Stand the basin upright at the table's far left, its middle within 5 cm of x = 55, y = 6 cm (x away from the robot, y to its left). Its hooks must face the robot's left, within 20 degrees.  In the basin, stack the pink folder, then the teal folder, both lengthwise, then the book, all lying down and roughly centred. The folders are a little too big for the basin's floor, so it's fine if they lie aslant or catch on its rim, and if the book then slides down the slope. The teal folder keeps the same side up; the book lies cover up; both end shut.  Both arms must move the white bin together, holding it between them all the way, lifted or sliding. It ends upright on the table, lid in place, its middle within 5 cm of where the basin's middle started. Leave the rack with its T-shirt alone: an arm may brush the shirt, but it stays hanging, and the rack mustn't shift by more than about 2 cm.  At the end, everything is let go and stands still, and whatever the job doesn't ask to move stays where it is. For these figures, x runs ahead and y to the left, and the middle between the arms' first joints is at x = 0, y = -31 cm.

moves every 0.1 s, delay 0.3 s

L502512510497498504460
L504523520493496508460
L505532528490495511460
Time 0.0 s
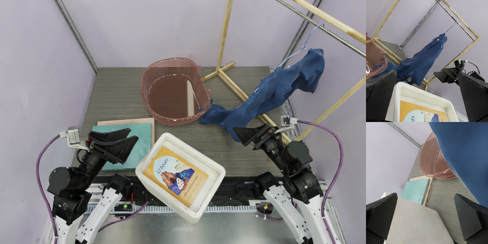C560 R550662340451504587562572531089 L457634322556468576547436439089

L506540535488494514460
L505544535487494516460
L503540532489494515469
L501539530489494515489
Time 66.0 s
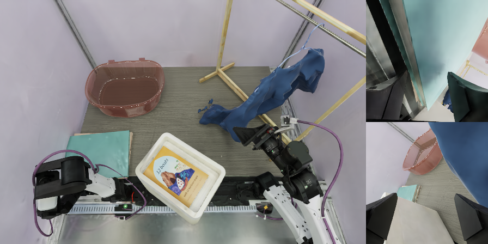C560 R550662340451505587562572531089 L391732315502560580499420560057

L495501503501498504500
L495501503501498504500
L495501503501499504500
L495501503501499504500
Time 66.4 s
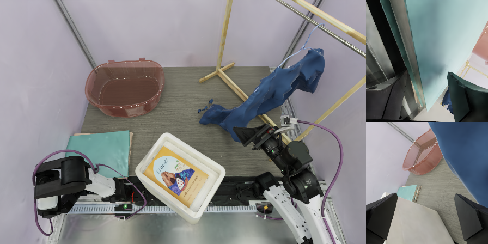C560 R550662340451505587562572531089 L391732316501561579498421561057

L495501503501499504500
L495501504501499504500
L495502505501499504500
L495502506501499504500
L495503507501499504500
L495501507502499504500
L495500507502499504500
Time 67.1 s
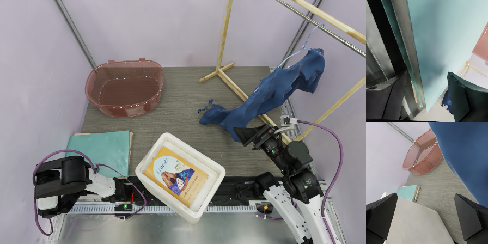C560 R550662340451505587562572531089 L391733316501561579498421561057

L496500507503499504500
L496500507503499504500
L496500507503499504500
L496500507503499504500
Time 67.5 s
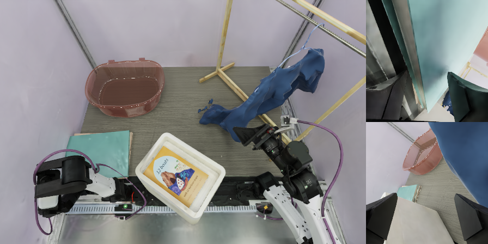C560 R550662340451505587562572531089 L391733316501562578498422562057

L496500506503499504500
L496500507503499504500
L496500506503499504460
L496500506503499504460
L496499508504499504460
L496499508504499504460
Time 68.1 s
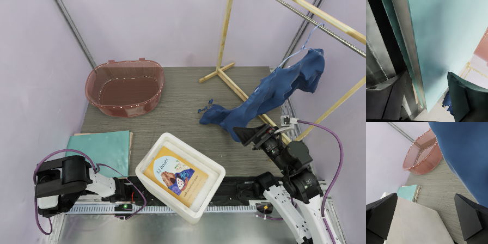C560 R550662340451505587562572531089 L391733316501563578498422563055

L495499508504499504460
L495499508504499504490
L495499508504499504490
L496499508504499504490
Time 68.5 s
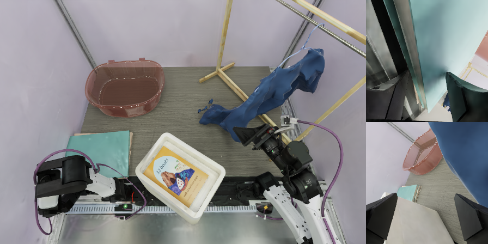C560 R550662340451505587562572531089 L391733315501563578498422563052

L496499508504499504490
L496499508504499504490
L496499508504499504490
L496499508504499504490
L496499508504499504490
L496498506504499504514
L496497505504499504508
L497496503504499504507
L497498500503499503500
L497497498503498503500
L498495497503498502500
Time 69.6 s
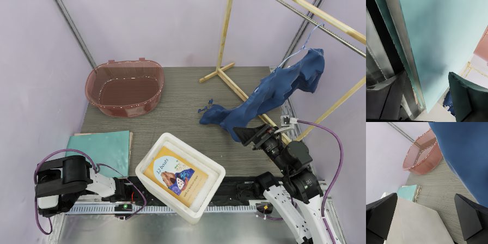C560 R550662340451505587562572531089 L391733316501562579499421562060

L498493495502498502500
L498492493
L497488489
L495484485
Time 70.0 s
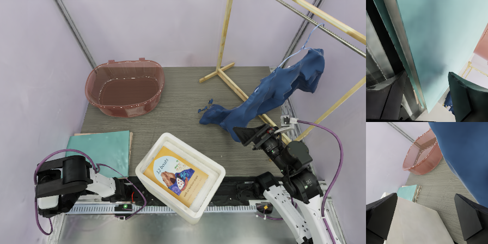C560 R550662340451505587562572531089 L391732316501561579500421561060

L494478483498500502500
L496475483496500502500
L499469486493501502500
L501465488491501502500
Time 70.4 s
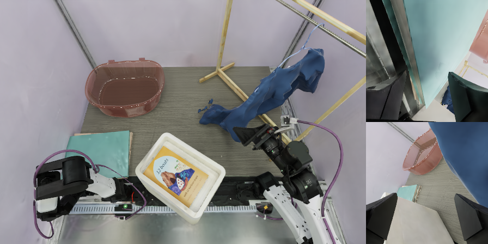C560 R550662340451505587562572531089 L391729314500559581498419559060

L501473490492501501500
L502484492494501500500
L503494494496500498500
L502498495496500498500
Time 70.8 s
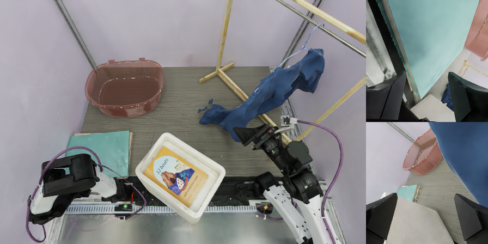C560 R550662340451505587562572531089 L390722311498561579500421561060

L500499494496500499500
L499500494496499500500
L498500494497499501500
L498499496
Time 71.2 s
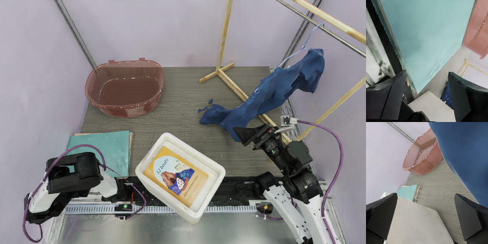C560 R550662340451505587562572531089 L391718311499563578501422563060

L497499497
L498499498
hold
hold
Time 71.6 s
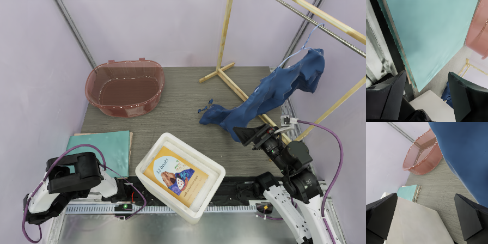C560 R550662340451505587562572531089 L391718310500565576500424565060

hold
hold
hold
L507502513493502499460
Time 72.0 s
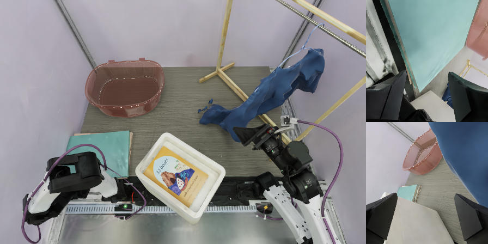C560 R550662340451505587562572531089 L390718309499565576501424565060

L515504526485503499460
L516505527485503499460
L512506533481501499478
L503508534479497498483
L495509540477496499500
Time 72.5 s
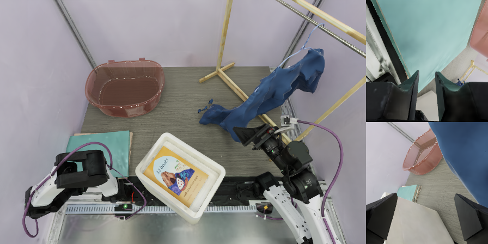C560 R550662340451505587562572531089 L391718311500569573502427569021

L488505542477494502500
L481504537479489504500
L474502539481488508500
L473502543483487511500
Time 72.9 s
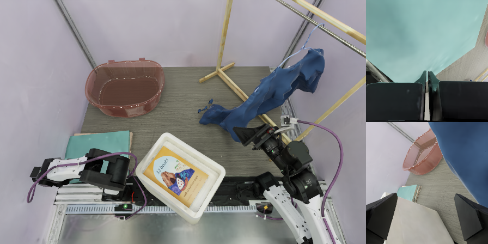C560 R550662340451505587562572531089 L398717325506583555512444582000

L474503546483488512500
L477503535488489511500
L477504536489489513500
L479506538488489514500
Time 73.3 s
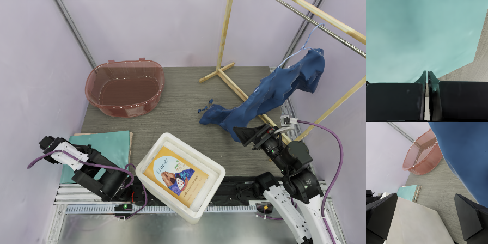C560 R550662340451505587562572531089 L396716337502592538512462592000

L481507544487490515500
L481508550487491516500
L479509548488489518500
L478509549488489518500
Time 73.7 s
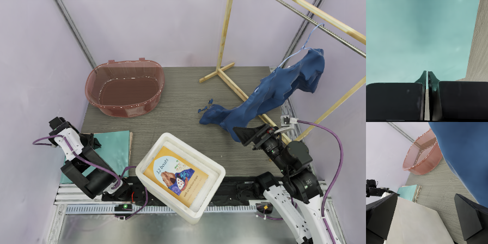C560 R550662340451505587562572531089 L394717347493597525510476597000

L480514548489489518500
L482517544489490517500
L485519537490491515500
L488513523493493512500
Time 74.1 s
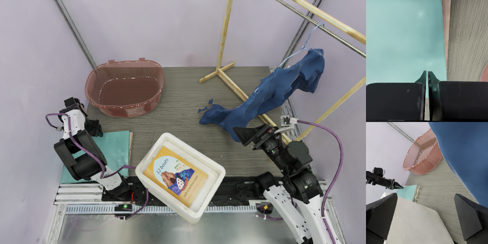C560 R550662340451505587562572531089 L392719363481598512508490599000

L489516514496495510500
L491518506498496508500
L492522506498497507500
L494523507498499506500
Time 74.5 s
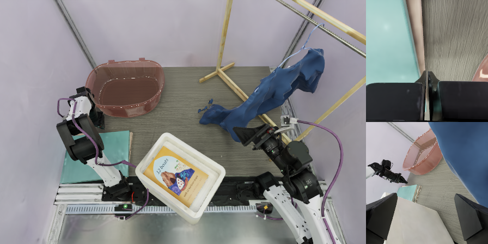C560 R550662340451505587562572531089 L390724374472596502503499600000

L496523505498499505500
L496522504499500505500
L496521502499500505500
L497521502499500505500
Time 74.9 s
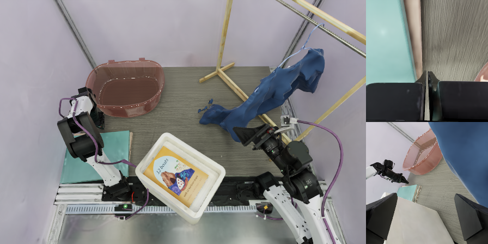C560 R550662340451505587562572531089 L388727375470595500501501600000

L497521502499500505500
L497521503499500505500
L497519502499500504500
L497516502499500504500
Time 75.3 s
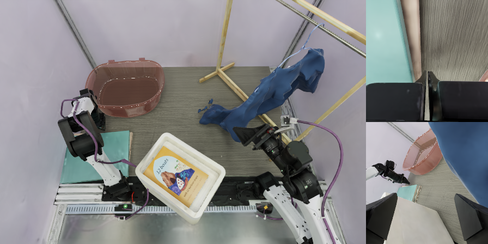C560 R550662340451505587562572531089 L388729375469595499500501600000

L497514502499500504500
L497512501499500504500
L497512501499500504500
L498511500498500503500
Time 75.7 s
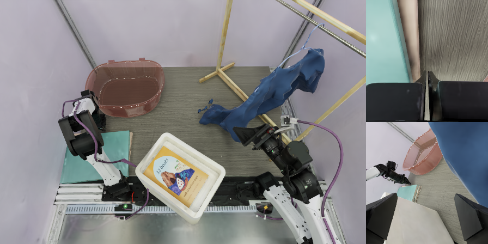C560 R550662340451505587562572531089 L388732375469595500500500600000

L498507501499501503500
L498502502
hold
hold
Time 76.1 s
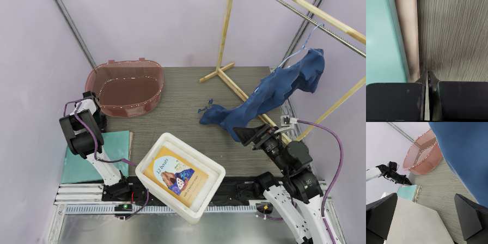C560 R550662340451505587562572531089 L388735375467594498500502600000

hold
hold
L501499499
L501499499
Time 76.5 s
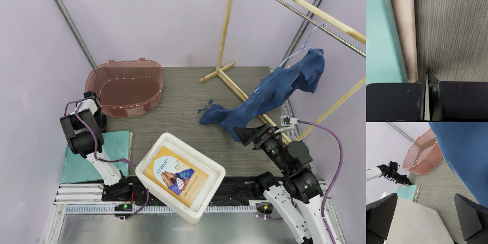C560 R550662340451505587562572531089 L387735375465594499500501600000

hold
L501499499
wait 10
L501498498
L501498496
L500498494
L500497494
L499497494
L498497495
L498497495
L498498493
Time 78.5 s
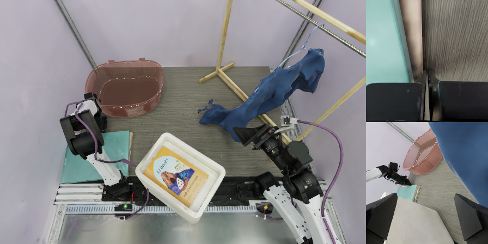C560 R550662340451505587562572531089 L388735373465594498501503600000

L499498494
L499499494
L498499495
L499500495
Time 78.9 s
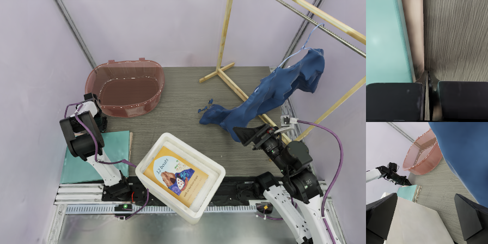C560 R550662340451505587562572531089 L389735373465594500501501600000

L499500495
L499500495
L499500495
L498500496
L499500497
L499500497
L499500498
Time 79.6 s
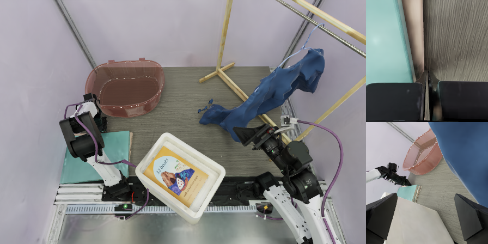C560 R550662340451505587562572531089 L388734373465594500502500600000

L500500498
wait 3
L500500498
L500500497
L500500496
L499500495
L499501496
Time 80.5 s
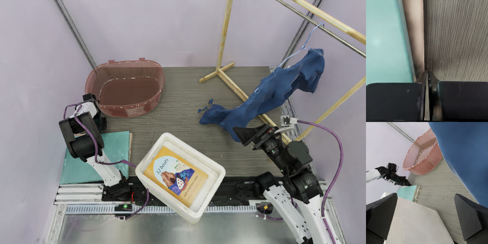C560 R550662340451505587562572531089 L388734372465594500501501600000

L499501498
hold
hold
hold
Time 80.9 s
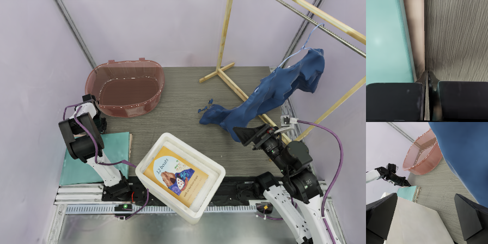C560 R550662340451505587562572531089 L388734371466594500501501600000

L500491504
L500482508
L499466507
L499451509
L498458509
L498470509504500502500
L499485508503500501500
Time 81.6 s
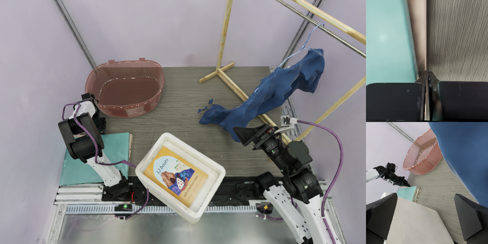C560 R550662340451505587562572531089 L389730370467594497501504600000

L499493509
L498494512504499501500
L497494514505499502500
L497494514505499502500
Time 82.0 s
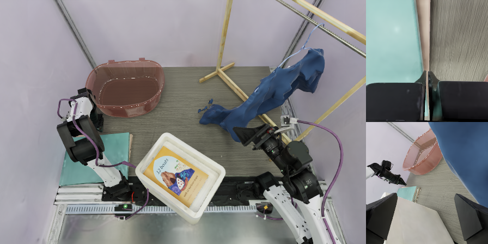C560 R550662340451505587562572531089 L389723369467594496501505600000

L497496512504500502500
L498499509503499501500
L498501506
L499502503
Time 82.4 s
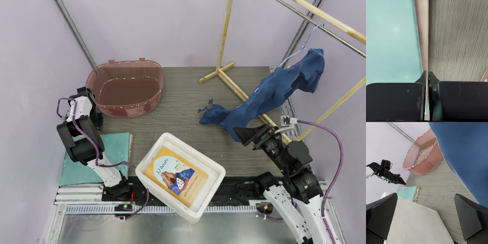C560 R550662340451505587562572531089 L388721370466594497501504600000

L500502502
L500502501
L500502500
L500502500
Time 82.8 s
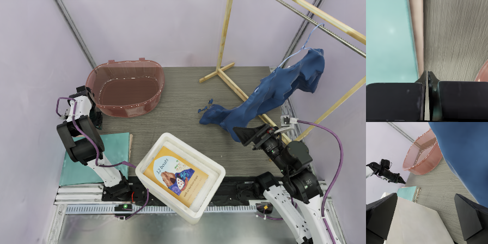C560 R550662340451505587562572531089 L388721372466594499501501600000

L500502500
hold
hold
hold
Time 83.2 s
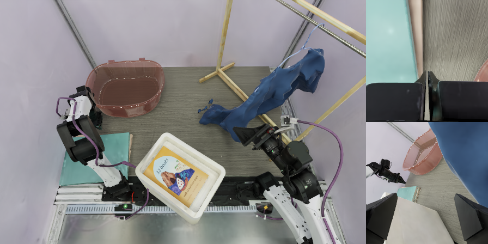C560 R550662340451505587562572531089 L388721372465594499500501600000

hold
L501495486502502497540
L502489472505503494540
L504484459508504492540
L506484463507504492524
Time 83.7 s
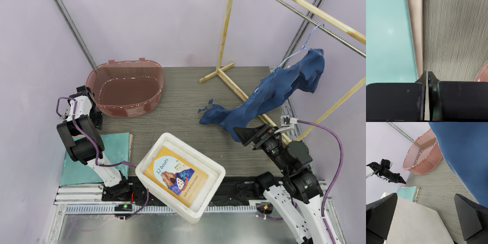C560 R550662340451505587562572531089 L388721372466594499500501600003

L509484465510506491520
L513490465511508489511
L516495456511509486500
L514492454514509486500
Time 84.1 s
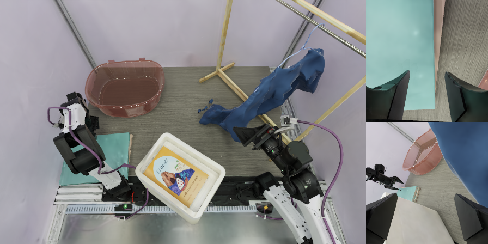C560 R550662340451505587562572531089 L386717362469595504499495600055

L514491457517511486500
L517496463516513487500
L519500463516513487500
L522502463516514488500
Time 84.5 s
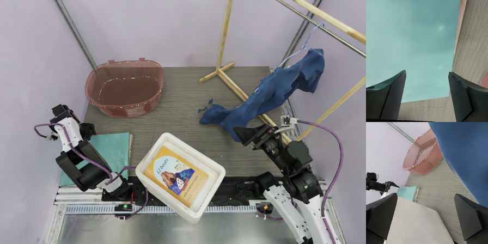C560 R550662340451505587562572531089 L386713349478596516499484599061

L523503461518513487500
L526504459519512489500
L529506462521512490500
L533507465522513492500
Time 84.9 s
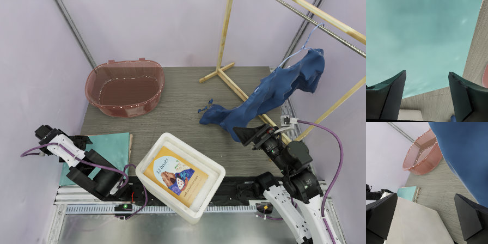C560 R550662340451505587562572531089 L386713336487595529500471596061

L531508467526512494500
L527508468530510496500
L515509472534509498500
L506509478534508500500
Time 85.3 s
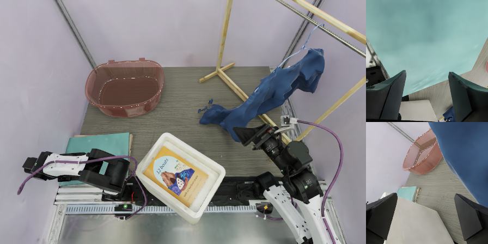C560 R550662340451505587562572531089 L389714322494591540497459591061

L502504491529509503500
L498502501522507507500
L495500507517505510500
L496504512514502508500
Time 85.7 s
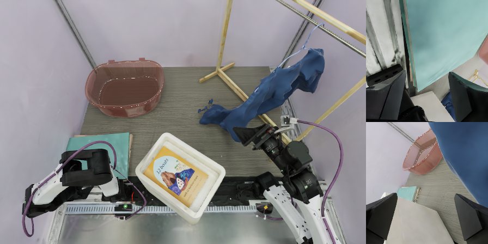C560 R550662340451505587562572531089 L391720306501578562491438578061

L497508515511500505500
L499506516509499504500
L502505518509499502500
L503504519508499501500
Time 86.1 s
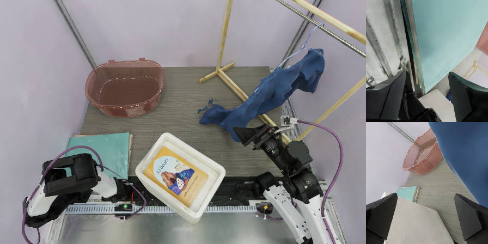C560 R550662340451505587562572531089 L390723305501571570499430571061

L504502519508499500500
L505501519508498499500
L504500519508497499500
L505499518508497499500
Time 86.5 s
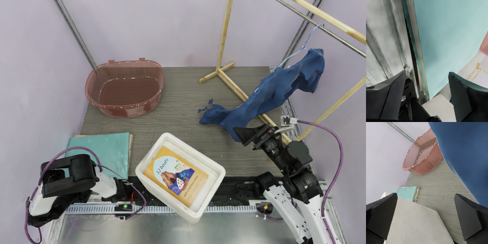C560 R550662340451505587562572531089 L389727306499571571502429571061

L505499519508498499500
L505499519508498499500
L505498519508498499500
L506497517508498498500
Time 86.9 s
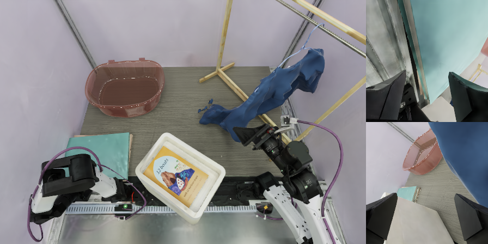C560 R550662340451505587562572531089 L389728307499571571502429571061

L506495514508498499500
L506495513508498499500
L507494513509498498500
L507494513509498498500
